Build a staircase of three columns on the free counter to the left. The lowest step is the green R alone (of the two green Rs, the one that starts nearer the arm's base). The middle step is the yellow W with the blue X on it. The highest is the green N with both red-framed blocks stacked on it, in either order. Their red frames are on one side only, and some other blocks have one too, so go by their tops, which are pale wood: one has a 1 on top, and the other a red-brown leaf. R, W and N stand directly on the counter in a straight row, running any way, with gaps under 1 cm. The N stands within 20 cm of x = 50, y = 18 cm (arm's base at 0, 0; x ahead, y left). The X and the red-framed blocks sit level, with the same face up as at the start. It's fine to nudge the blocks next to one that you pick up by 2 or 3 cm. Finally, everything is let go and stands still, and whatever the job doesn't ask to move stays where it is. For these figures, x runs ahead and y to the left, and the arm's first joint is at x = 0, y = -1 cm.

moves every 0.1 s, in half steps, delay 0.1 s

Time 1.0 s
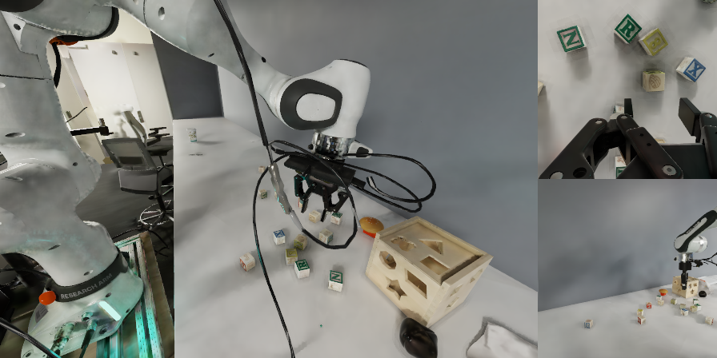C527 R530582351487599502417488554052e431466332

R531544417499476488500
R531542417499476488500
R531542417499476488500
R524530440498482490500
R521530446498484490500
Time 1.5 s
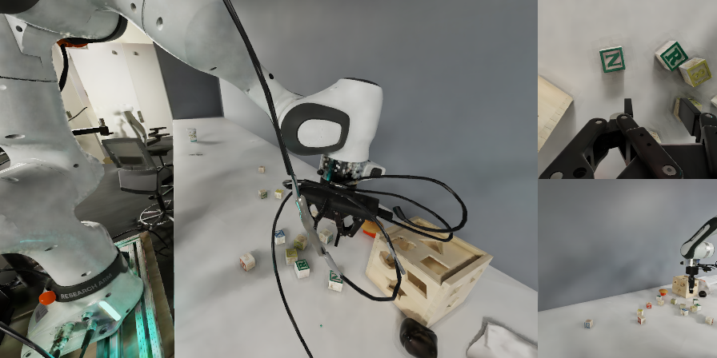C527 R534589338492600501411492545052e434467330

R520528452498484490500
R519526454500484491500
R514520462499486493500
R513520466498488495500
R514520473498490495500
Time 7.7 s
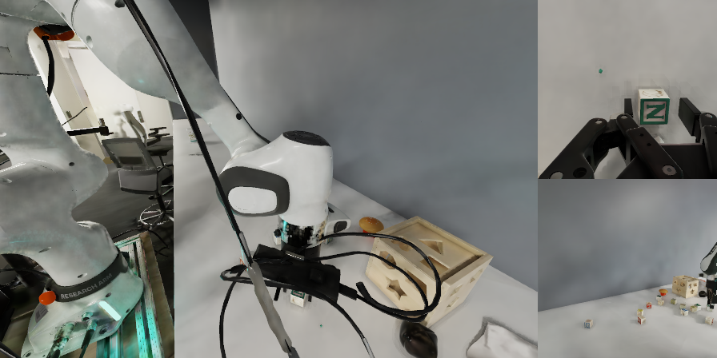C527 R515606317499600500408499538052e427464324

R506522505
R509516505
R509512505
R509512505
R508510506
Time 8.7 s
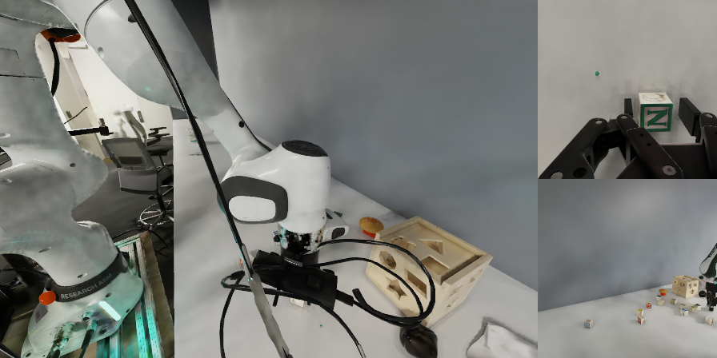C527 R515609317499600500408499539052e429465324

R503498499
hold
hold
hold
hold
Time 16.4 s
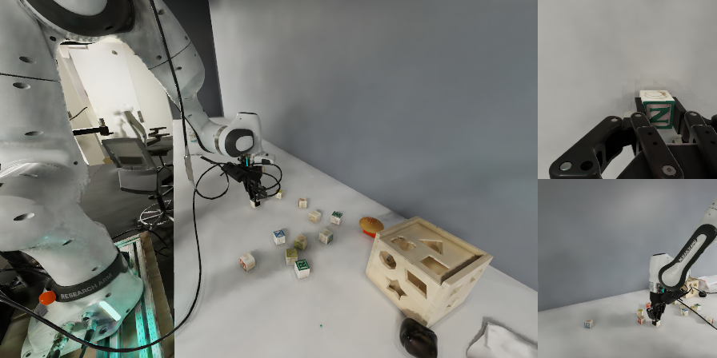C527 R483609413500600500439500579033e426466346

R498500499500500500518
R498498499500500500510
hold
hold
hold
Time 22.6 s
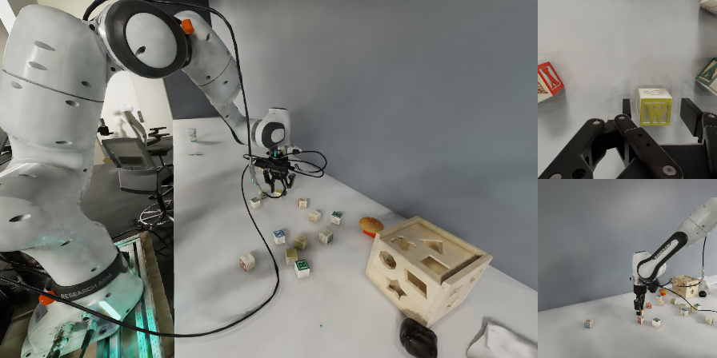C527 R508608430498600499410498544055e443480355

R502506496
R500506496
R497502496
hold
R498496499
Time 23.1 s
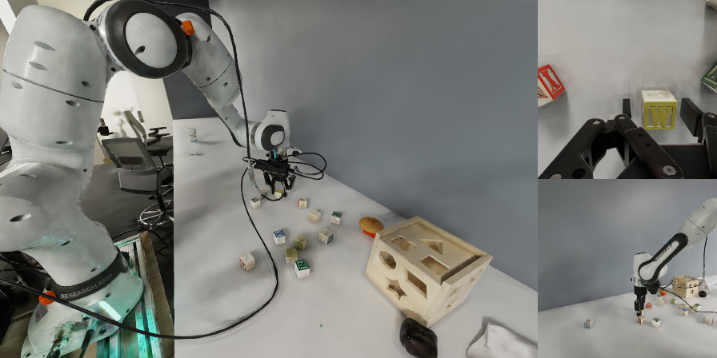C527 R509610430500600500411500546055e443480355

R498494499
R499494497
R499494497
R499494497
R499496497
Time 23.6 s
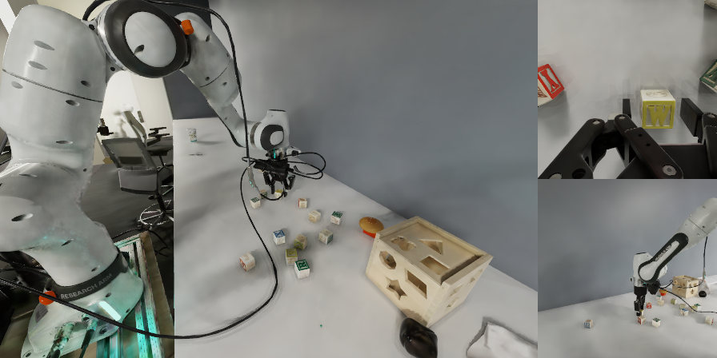C527 R509609430500600500411500546055e443480355

hold
hold
hold
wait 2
R500502500499498502460
R500502500499498502460
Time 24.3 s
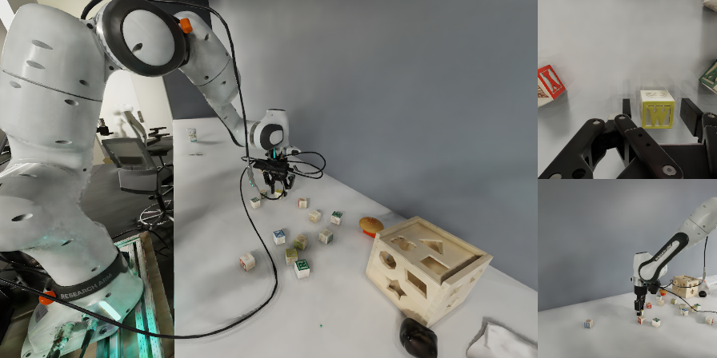C527 R509609430500600500411500546054e442479355

R500502500499498502460
R500502500499498502460
R500502500499498502466
R500502500501498503470
R500502500501498503470
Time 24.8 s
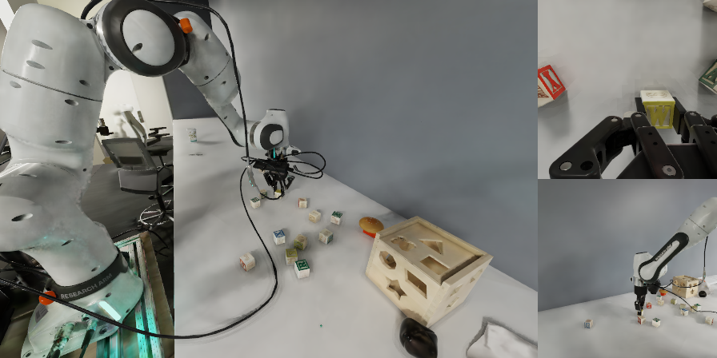C527 R509609430500600500411500546030e442479355

R500502500501498503470
hold
hold
hold
hold
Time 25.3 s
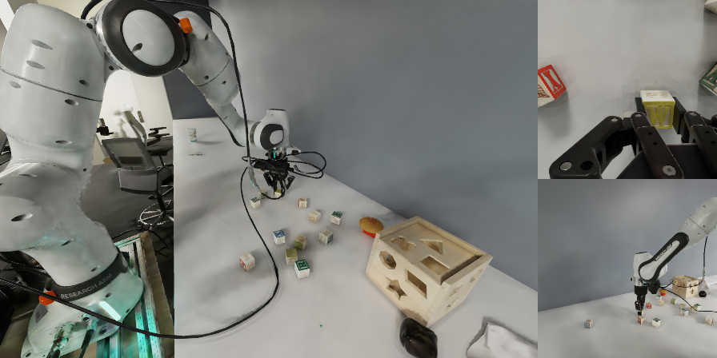C527 R509609429500600500411500545030e442479355

R496482500
R492462498
R483436494500502500490
R479412489
R462412478501512498490
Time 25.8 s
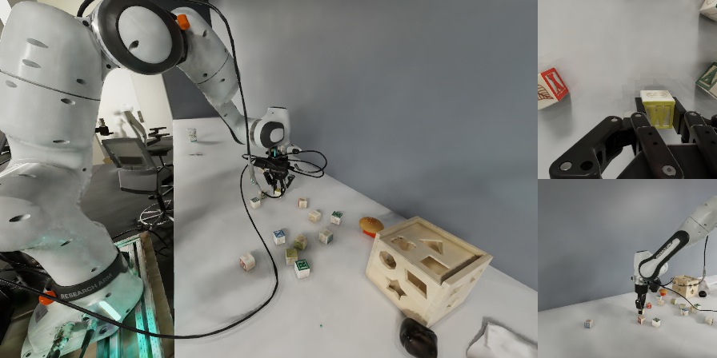C527 R508604428498600499411499545030e440477353

R443424467502520496490
R426448451502526496490
R417468442499532497490
R410480439500534496490
R412486440503534495490
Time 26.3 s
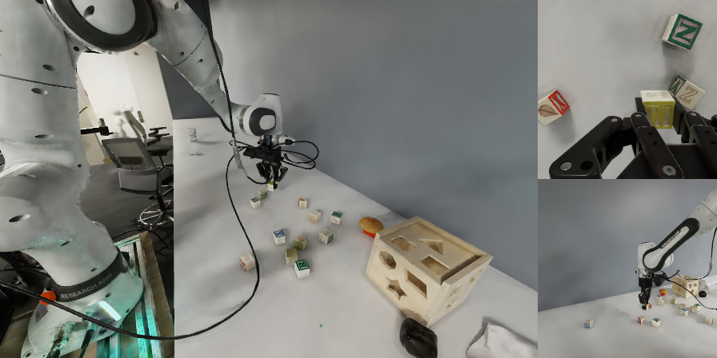C527 R498596422497600498417498556030e430469348

R412488440504536493490
R412488440504536493490
R414492441505536491490
R414496443505536491490
R424514450505534491490
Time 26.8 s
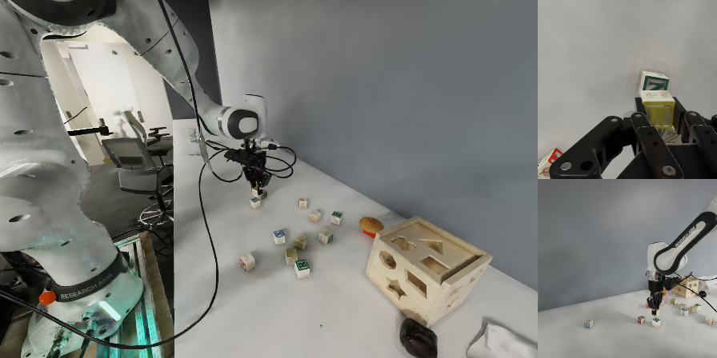C527 R485596413496600498428498569030e421464343

R436528459505530491490
R454528472505524491490
R473532486504516493490
R487530498504512493490
R498528508504508493490
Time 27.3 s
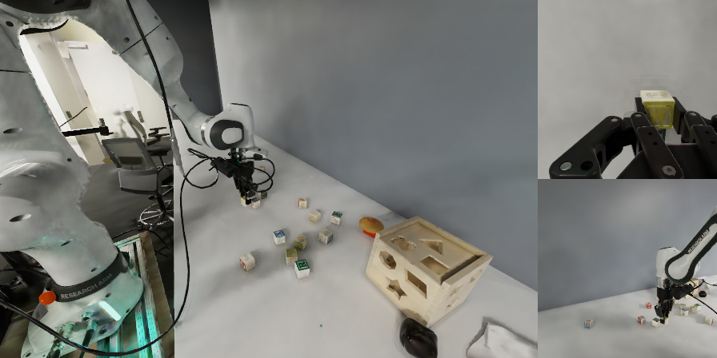C527 R475602406497600498437499577030e416462341

R504530511504506493490
R505530512504504493490
R505528512504504493490
R506520510504504493490
R509514509502504492490
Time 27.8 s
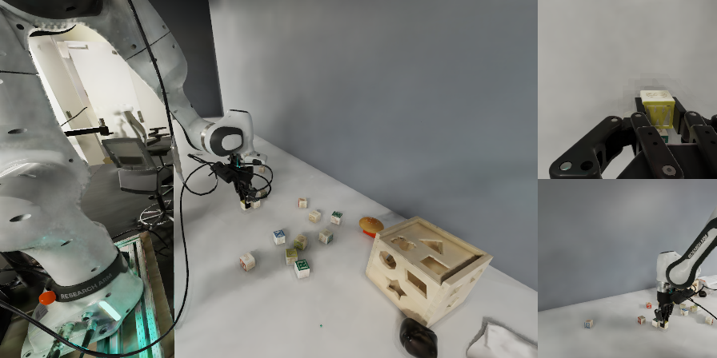C527 R474606406496600499438498578030e418463342

R512508508502504492490
R513504509502504492490
R514504512502504492490
R516504513502504492490
R518504513504504493490
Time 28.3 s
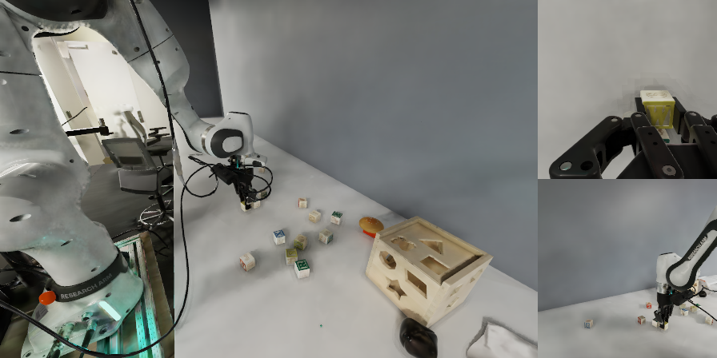C527 R475607406497600499438499578030e419463343

R517506515503504495490
R518508513503504495490
R518506513503504495490
R516506513503504495490
R516504513504504493490
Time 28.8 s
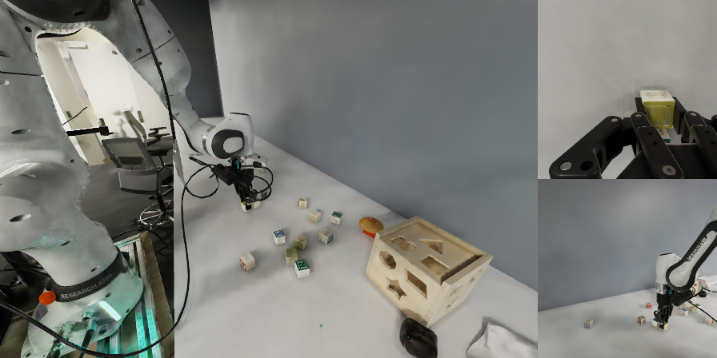C527 R475608407497600499438499578030e420463343

R516502513504504493490
R514502512502504492490
R512502508501502494490
R505502507
R502500505
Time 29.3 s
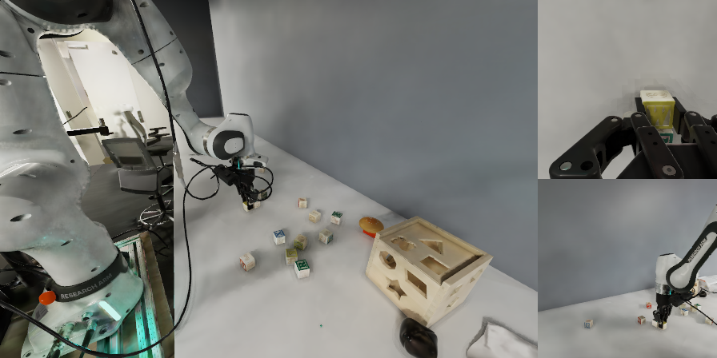C527 R477608408499600500439500579030e420464343

hold
hold
hold
hold
hold
R498500499499500502525
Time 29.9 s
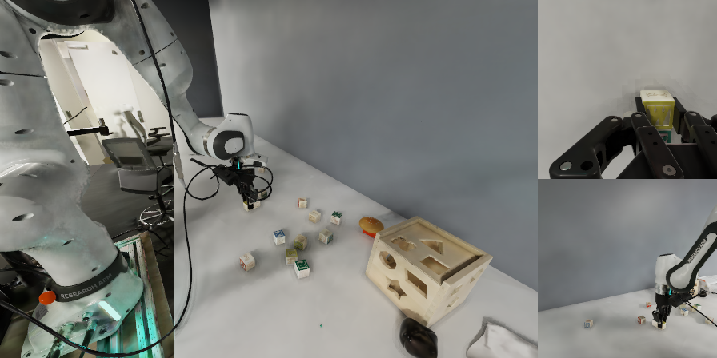C527 R477609408500600500439500579030e421464344

R498500499499500502525
R498500499499500502525
R498500499499500502518
R498500499499500502510
hold
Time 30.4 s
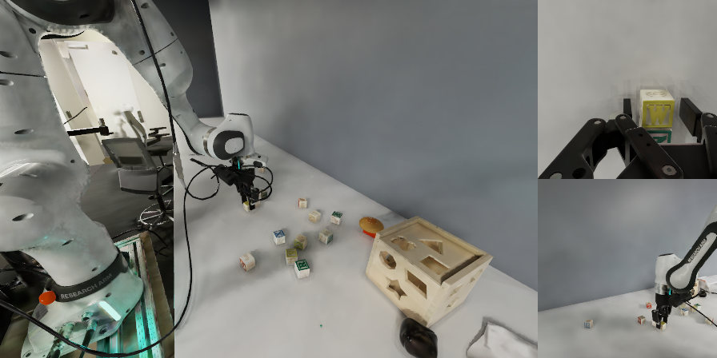C527 R477608408500600500439500579055e421464344

hold
hold
hold
hold
hold
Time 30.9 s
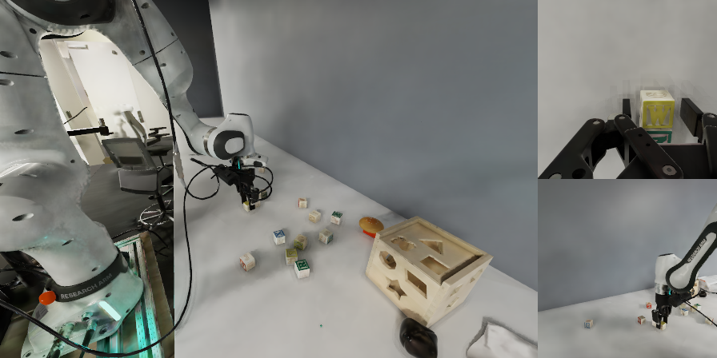C527 R477609408500600500439500579055e421464344

hold
hold
R496480498
R492460494
R498436486
R503418477501496498500
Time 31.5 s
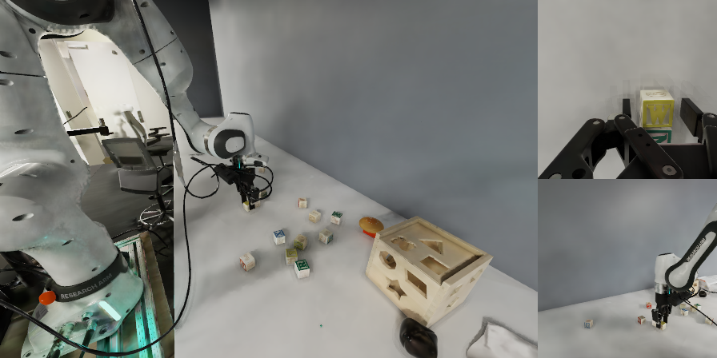C527 R477607408499600500440500580055e420463343

R518426455502484496500
R532442436502474496500
R544464417501468498500
R547482407501466498500
R544492404501464498500
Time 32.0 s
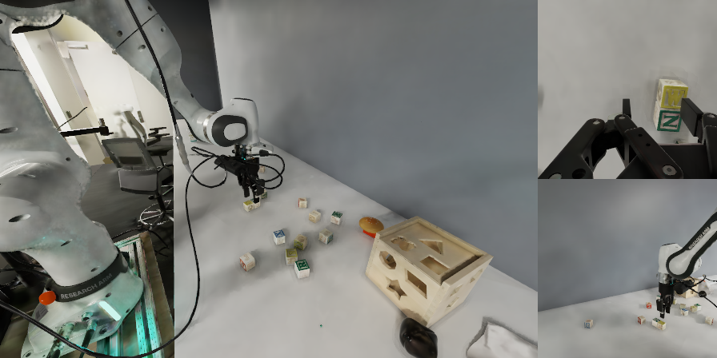C527 R483597401499600500431500573055e414461338

R539496405503462499500
R535494408503462499500
R534492410503462499500
R536490411502462496500
R536490411502462496500
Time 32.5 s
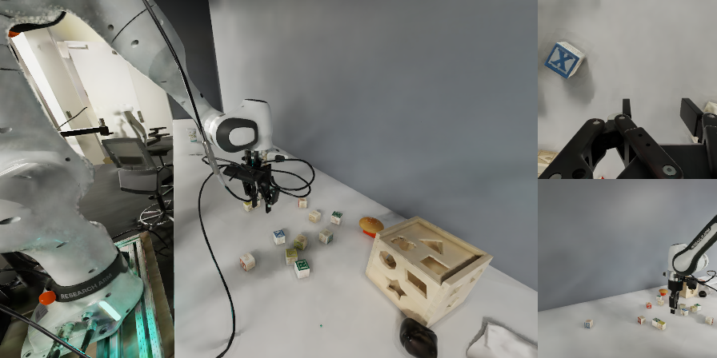C527 R493598386498600499417499555055e415461335

R534490410502462496500
R534492410502462496500
R536492411502460496500
R538492412502460496500
R540490413502460496500
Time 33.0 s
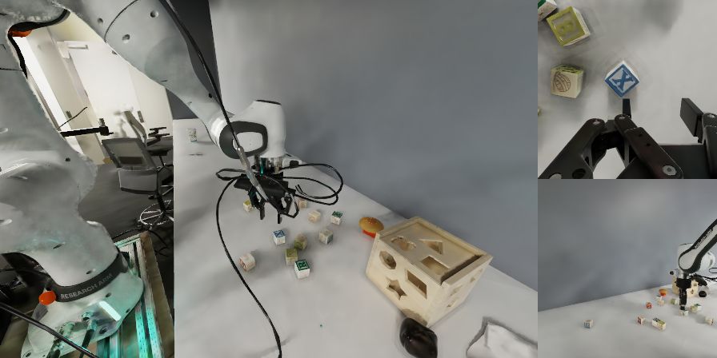C527 R501598368498600499406498533055e416461332

R543490414502462496500
R547490416502462496500
R550492418502462496500
R550496418502460496500
R551498421501460498500
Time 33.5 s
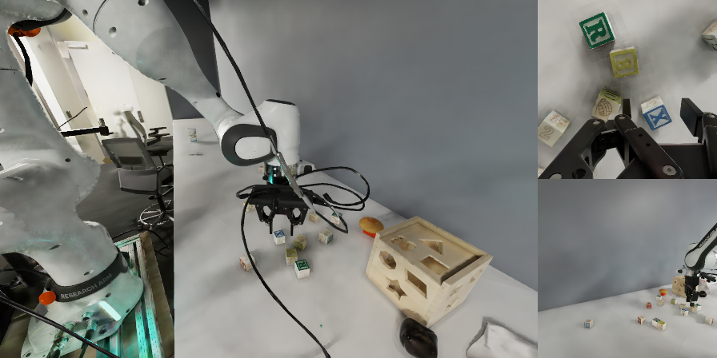C527 R509596352499600500401499510055e418461329

R537502445501472498500
R536504451502474501500
R533504456502476501500
R533502456503476499500
R527502464503482499500
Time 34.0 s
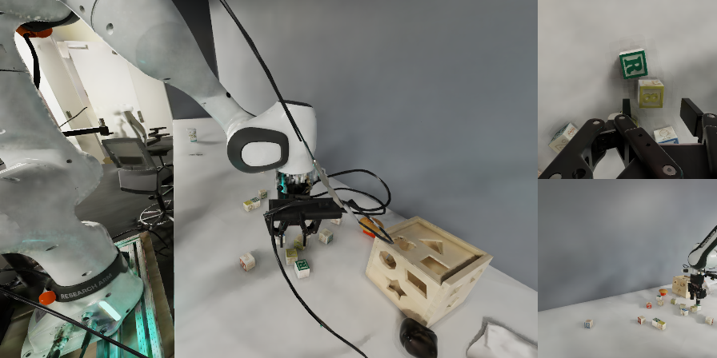C527 R516596342499600499400499494055e421462328

R523506469501484498500
R519510476501486498500
R518510478501486498500
R518510478501488498500
R520510479501488498500
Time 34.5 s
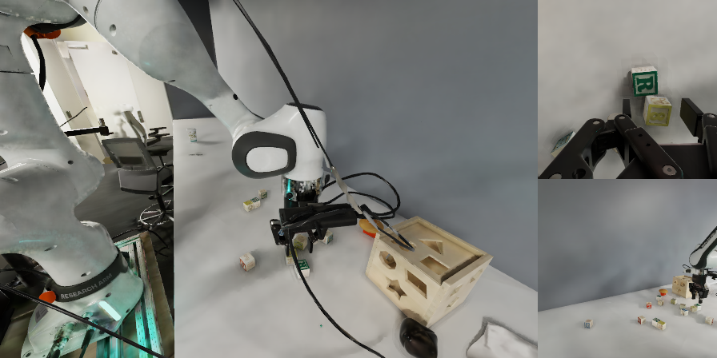C527 R518598338499600499401499486055e423462328

R519510480501490498500
R519510480502490496500
R517510484502492496500
R515506488502494496500
R513504491502496496500
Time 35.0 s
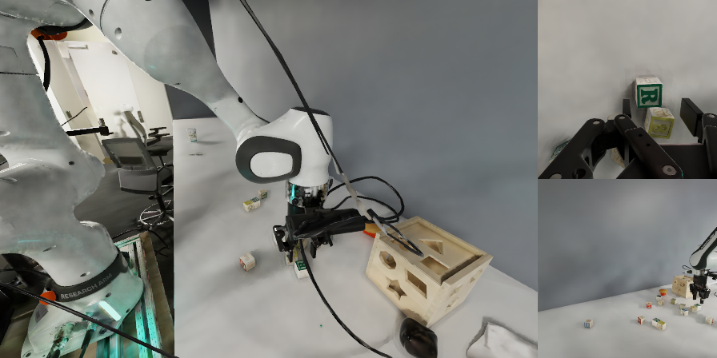C527 R519599335498600499402498481055e425463327

R512502495
R511502496
R509500496
R509500496
R509500496
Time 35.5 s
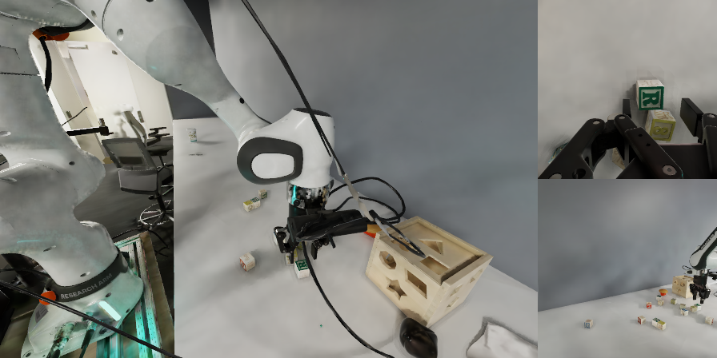C527 R520599335498600499402498480055e426463327

R508502497
R504502500
hold
hold
hold
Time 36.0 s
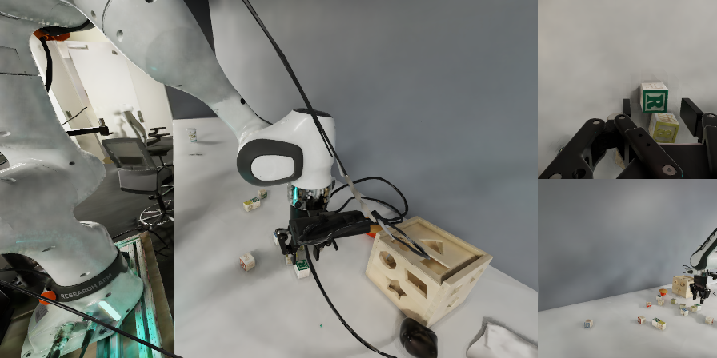C527 R521599334500600500402499480055e427464327

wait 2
R499514502
R499528502
R499536502500498500500
R496538503
R496534503
R496522503
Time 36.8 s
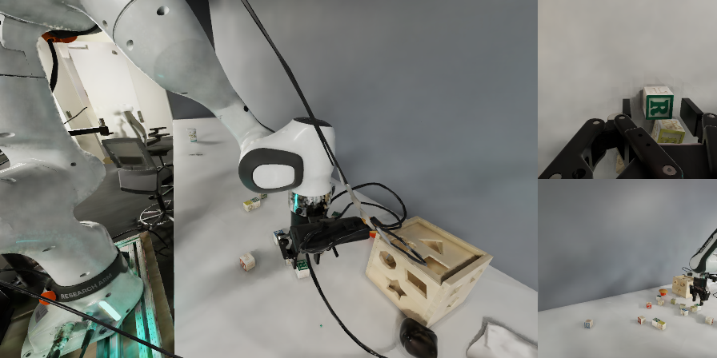C527 R522605334500600499402500479055e430465328

R495518502
R492514503
R490516502
R487518503
R487516503
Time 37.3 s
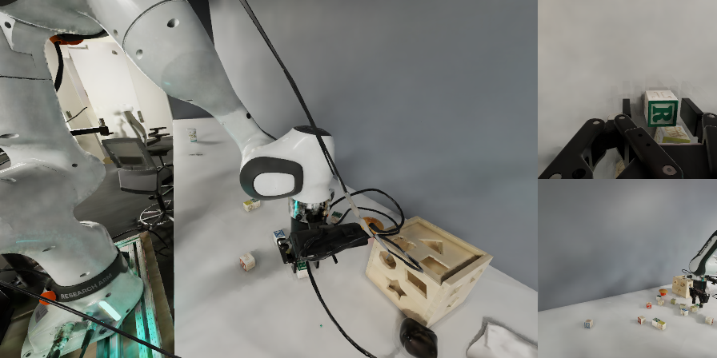C527 R521607334500600499402500479055e432466328

R490512502
R492506503
R492502503
R492500503
R492500503
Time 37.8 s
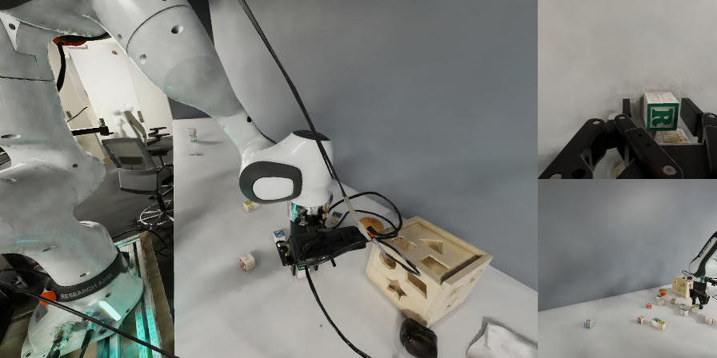C527 R521609334500600499402499479055e433466329

R493500501
R493498501
R496498500
R496496498
R498494499
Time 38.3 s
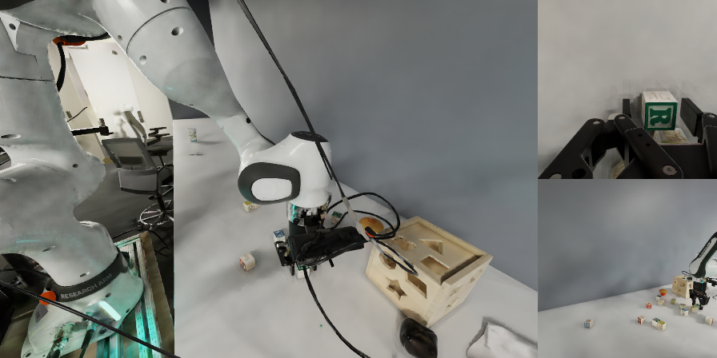C527 R520610334500600499402499479055e433466329

R498494499
R498494499
R498496499
R498496499
hold
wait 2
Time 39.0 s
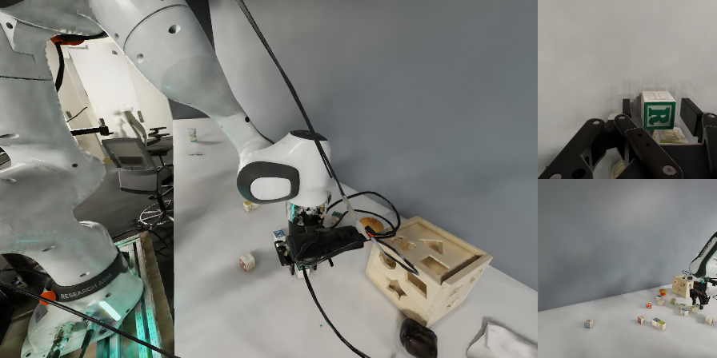C527 R520609334500600500402500479055e432466328

hold
hold
R500502500502500501460
R500502500502500501460
R500500500500500500460
R500500500499500502460
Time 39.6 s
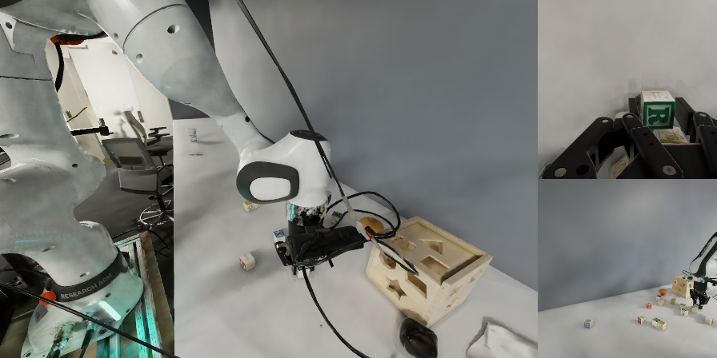C527 R520609334500600500402500479039e432466328

R499500502499500502466
R500502500499500502470
R500502500499500502470
R500502500499500502470
hold
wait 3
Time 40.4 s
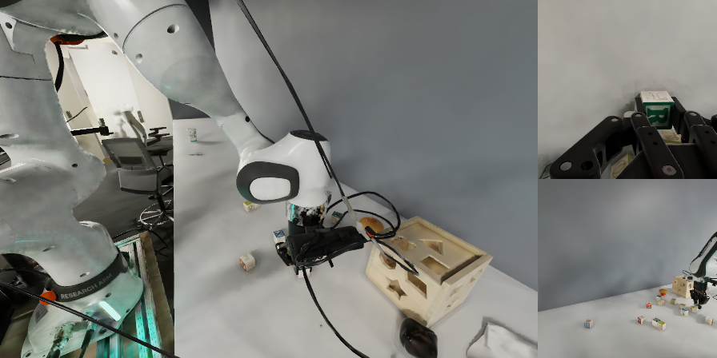C527 R520609334500600500402500479030e432466328

R496482500
R491462500
R494434499
R498410499
R489412517500512496490
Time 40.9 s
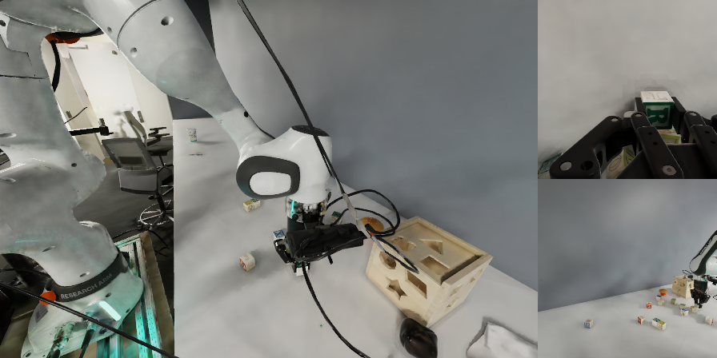C527 R519605334498600500402498479030e429465328

R477422533498522495490
R462450553497530496490
R449474566497534496490
R438490569497536496490
R434496569497536496490
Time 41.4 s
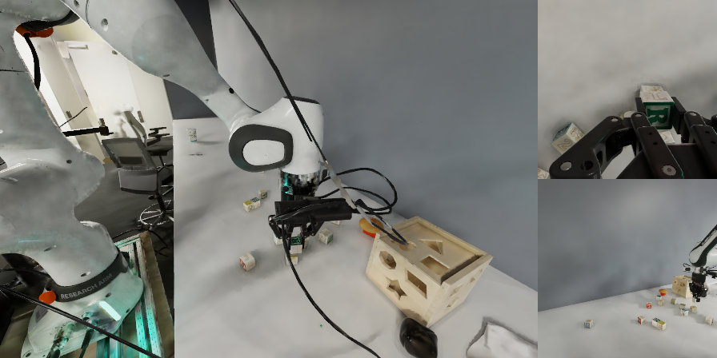C527 R514595344498600501400498494030e419461328

R435496566497536496490
R436494564498538495490
R438492565499538493490
R438492565499538493490
R440492566499538493490
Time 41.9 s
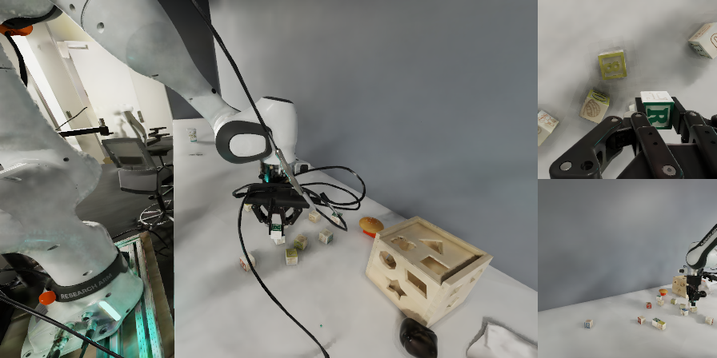C527 R502595357496600500401496516030e413460329

R442492567500538491490
R443492568500538491490
R442494570500538491490
R442494570502538492490
R442494570502538492490
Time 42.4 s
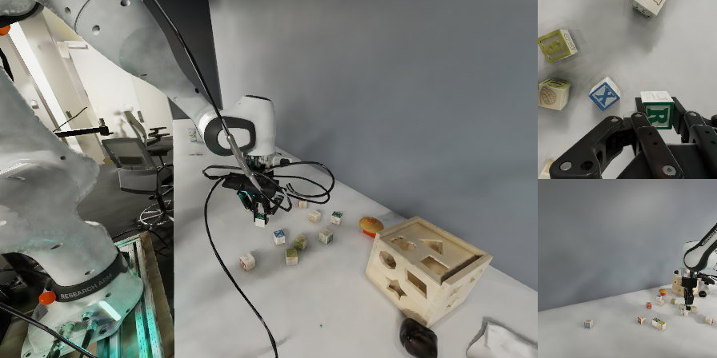C527 R490595370496600498407497537030e407459330

R443494572504538493490
R443494572504540493490
R442496574504540493490
R442496574504540493490
R442496574505540494490
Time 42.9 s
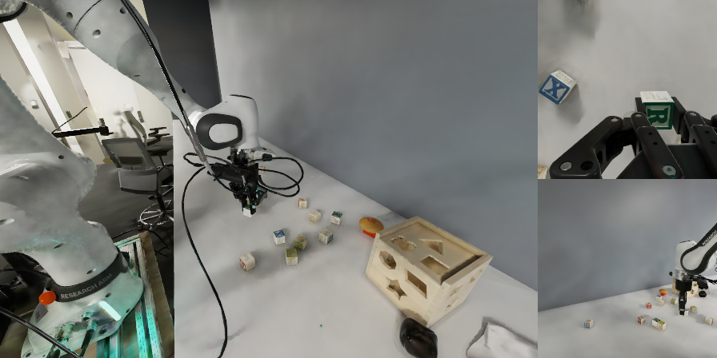C527 R480595382497600498416498554030e403458331

R442496574505540494490
R445498573505540494490
R445500573504540493490
R461524563505536494490
R478542552505532494490
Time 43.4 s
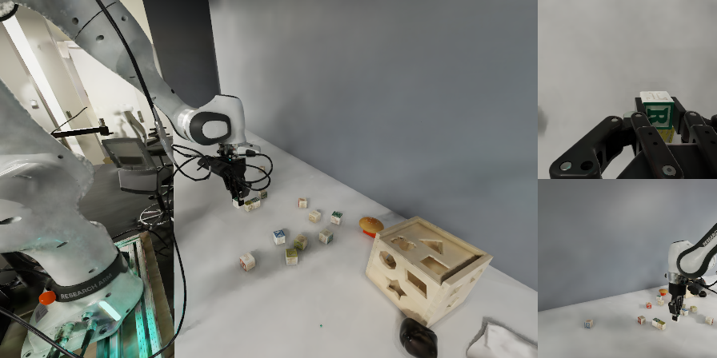C527 R468595396498600498431500572030e402458334

R493548537504524496490
R503556526504516497490
R511554519504510497490
R515548519504506497490
R516542517504506496490
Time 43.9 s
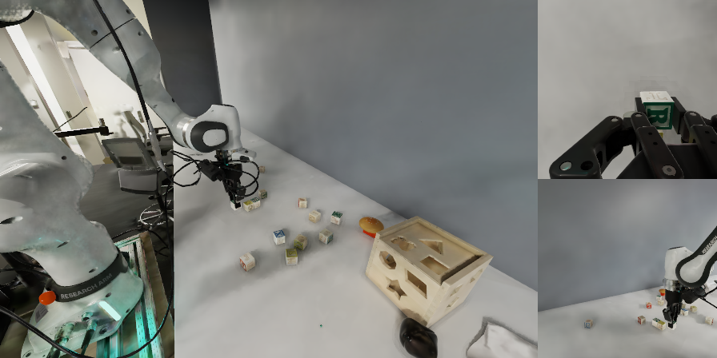C527 R466602400498600499437500578030e406459337

R519534516504504496490
R519530516504504496490
R518520513
R518514513
R520510514
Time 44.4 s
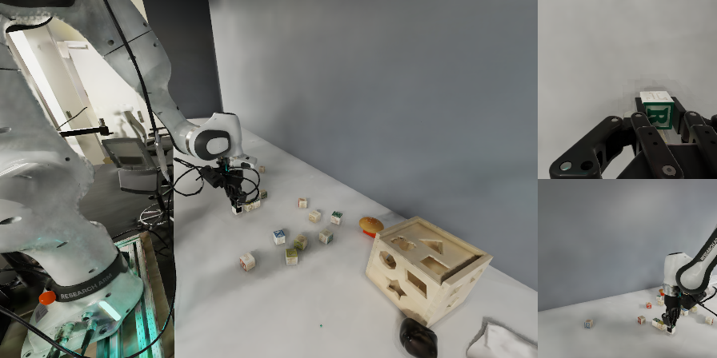C527 R467607401498600499438500578030e411460339

R520506517
R520506517
R520508517
R521508515
R520510514
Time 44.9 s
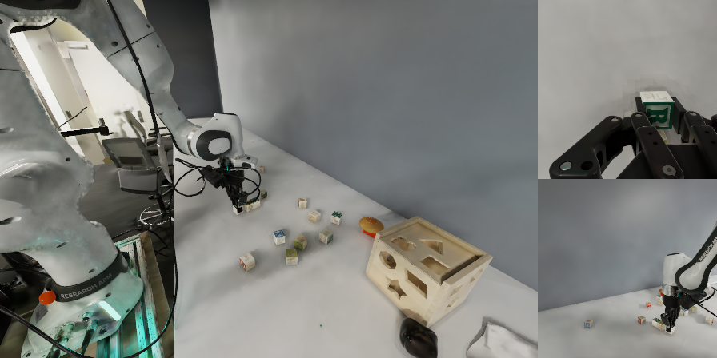C527 R467607401498600499438500578030e412461339

R521512513
R519510512
R517510511
R517508511
R517506511
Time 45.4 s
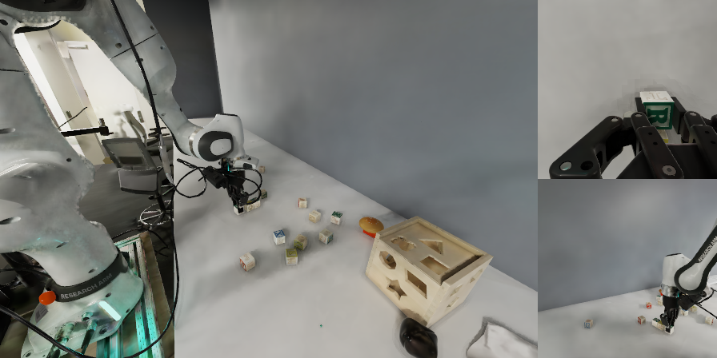C527 R468608402498600499438500578030e414461340

R517506511
R517506511
R513506509
R509506505
R505504503
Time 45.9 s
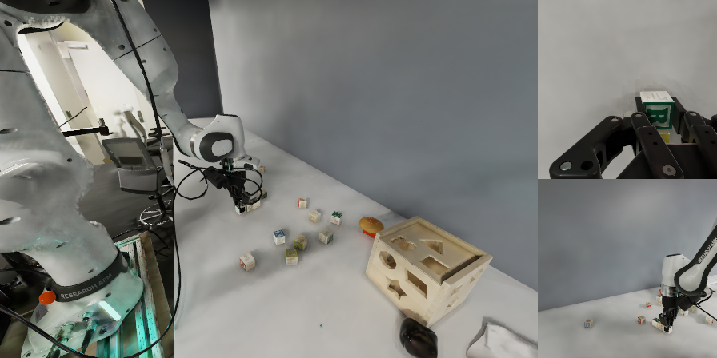C527 R470609403500600501439499579030e415461340

hold
hold
hold
hold
R498500499499500502525
R496500498499500502525
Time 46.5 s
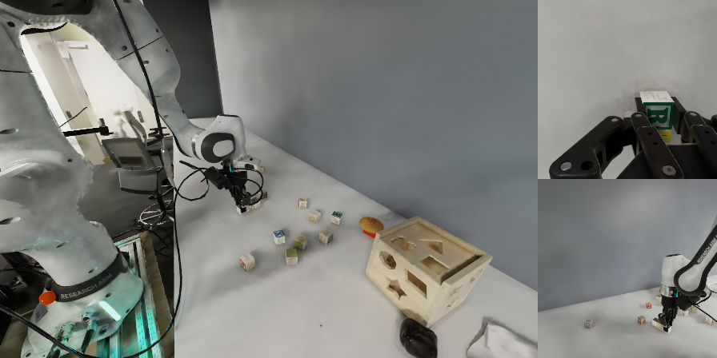C527 R470609403500600501439499579030e416462341

R496500498499500502525
R498500499500500500519
R498496499500500500510
R499496502
R499496502
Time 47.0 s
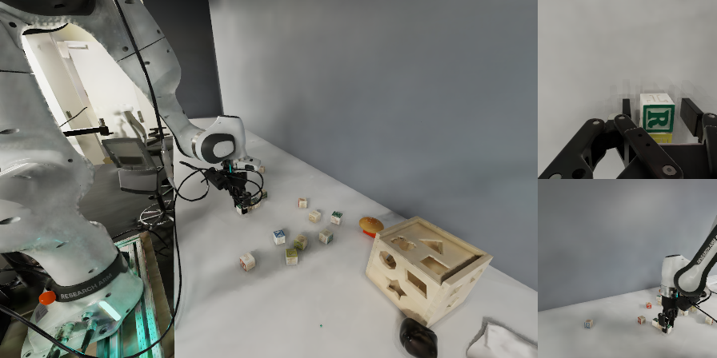C527 R470609403499600501439499579055e415461340

R499496502
R500496500
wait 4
R494476495
R490456493
R495432488
R497412483
R516416468498502499500
R532426454498506499500
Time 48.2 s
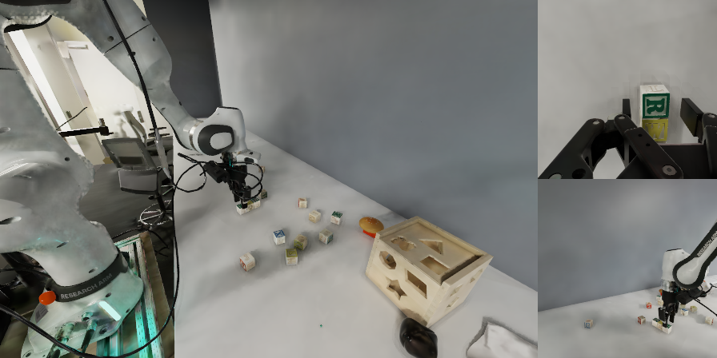C527 R471601403500600501441499580055e410460338

R549450439499510502500
R559470431499512502500
R564486427500512504500
R564496427500512504500
R561500428500512504500
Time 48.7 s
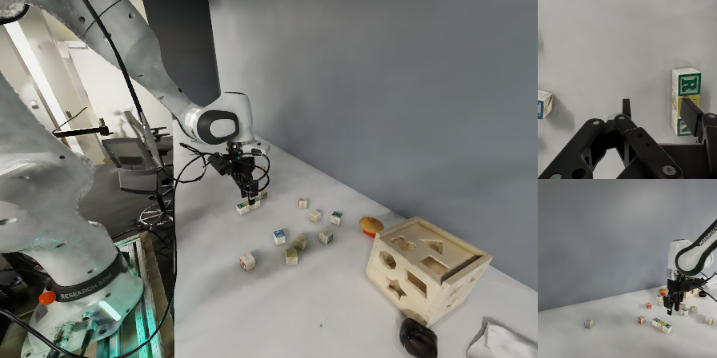C527 R482593391502600500448500586055e404459333

R560502430500512504500
R562504431500512504500
R564506431498512504500
R566508431498512504500
R566512431498510504500
